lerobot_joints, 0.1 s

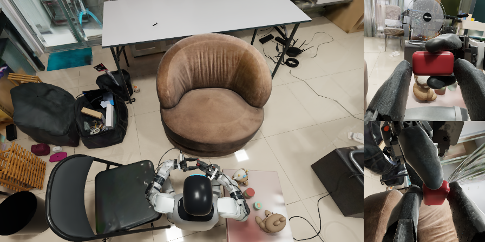R joints -1 -32 12 -12 -41 -43 9, 253 -24 578, 49 87 8, 15 -17 97, 23. L joints -22 29 -25 6 -46 1 -63, 258 -12 574, 5 -99 15, -99 -3 13, 39. Camera -171 46 1637, 56 3 -82, 5 -100 -1
{"right_j1.pos": -1.4, "right_j2.pos": -32.4, "right_j3.pos": 12.0, "right_j4.pos": -12.0, "right_j5.pos": -41.0, "right_j6.pos": -43.0, "right_j7.pos": 8.5, "right_grip.pos": 31, "left_j1.pos": -21.9, "left_j2.pos": 29.0, "left_j3.pos": -25.1, "left_j4.pos": 6.3, "left_j5.pos": -46.3, "left_j6.pos": 0.9, "left_j7.pos": -63.4, "left_grip.pos": 52}

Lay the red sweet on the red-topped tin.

{"right_j1.pos": -1.5, "right_j2.pos": -32.3, "right_j3.pos": 12.2, "right_j4.pos": -11.9, "right_j5.pos": -41.5, "right_j6.pos": -42.8, "right_j7.pos": 8.6, "right_grip.pos": 0, "left_j1.pos": -22.1, "left_j2.pos": 29.1, "left_j3.pos": -25.2, "left_j4.pos": 6.5, "left_j5.pos": -46.3, "left_j6.pos": 0.9, "left_j7.pos": -63.7, "left_grip.pos": 88}
